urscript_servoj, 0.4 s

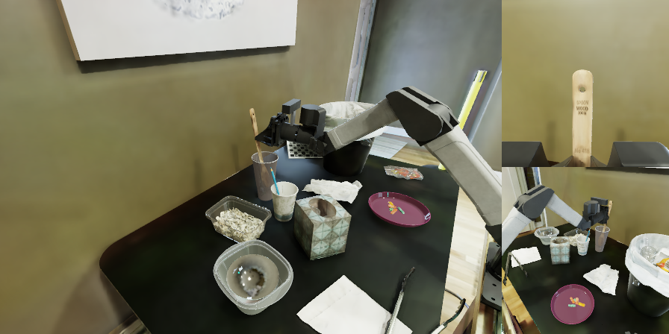R joints -4 138 98 43 -17 0, 682 7 242, 97 23 5, 23 -97 0, 17. Camera 138 604 546, 62 -63 -46, -72 -69 -3
servoj([-0.0635, 2.4092, 1.7105, 0.7514, -0.2976, 0.0081])
rq_move(195)

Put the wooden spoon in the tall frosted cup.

servoj([-0.0499, 2.4453, 1.6963, 0.7865, -0.2395, 0.0099])
rq_move(255)
